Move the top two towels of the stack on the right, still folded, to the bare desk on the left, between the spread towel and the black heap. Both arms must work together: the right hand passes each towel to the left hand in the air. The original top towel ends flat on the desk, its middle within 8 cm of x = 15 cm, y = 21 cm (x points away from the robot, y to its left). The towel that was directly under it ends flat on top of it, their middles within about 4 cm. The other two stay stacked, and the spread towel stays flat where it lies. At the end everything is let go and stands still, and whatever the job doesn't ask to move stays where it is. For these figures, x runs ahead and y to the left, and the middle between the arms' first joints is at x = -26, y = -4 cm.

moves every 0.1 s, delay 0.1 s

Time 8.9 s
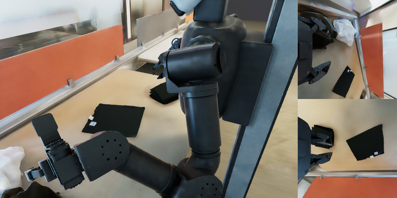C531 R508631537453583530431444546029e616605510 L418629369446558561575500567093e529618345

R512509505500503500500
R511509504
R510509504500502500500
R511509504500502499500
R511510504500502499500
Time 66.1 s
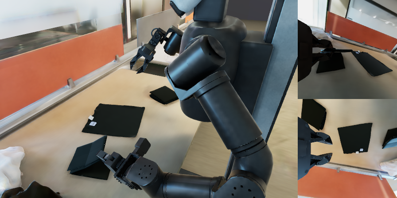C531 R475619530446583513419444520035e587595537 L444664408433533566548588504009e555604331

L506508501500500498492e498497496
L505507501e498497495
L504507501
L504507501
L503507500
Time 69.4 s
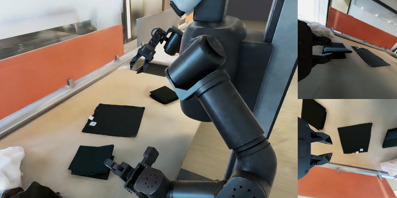C531 R475619530446583513419444520035e587595537 L453674404433535566551586505024e557600328

L509499489
L506498491
L509485488500500500513
L513472485500500500513
L516457483500500500524
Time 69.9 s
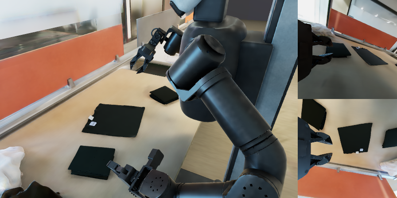C531 R475619530446583513419444520035e587595537 L458669399434536566551586505033e561594325

L515448484500500500517
L508465490500500501512
L502488496
L499498499
L499498499
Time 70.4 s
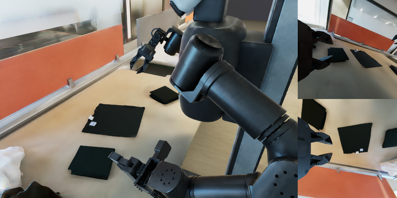C531 R475619530446583513419444520035e587595537 L462656395434535566551586505050e567584321

L499498500
L499498500
hold
hold
hold
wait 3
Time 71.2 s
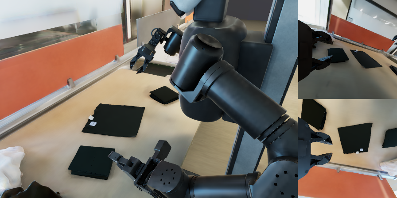C531 R475619530446583513419444520035e587595537 L462656395433535566551586505050e568584321

hold
hold
hold
hold
hold
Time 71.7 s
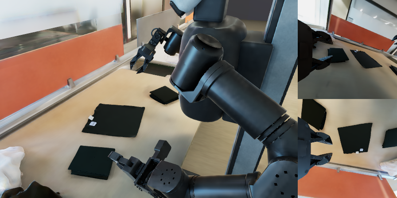C531 R475619530446583513419444520035e587595537 L462656395433535566551586505050e568584321

hold
hold
hold
hold
hold
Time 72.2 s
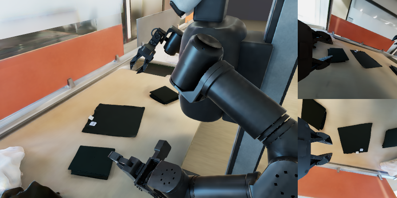C531 R475619530446583513419444520035e587595537 L462656395433535566551586505050e568584321

done
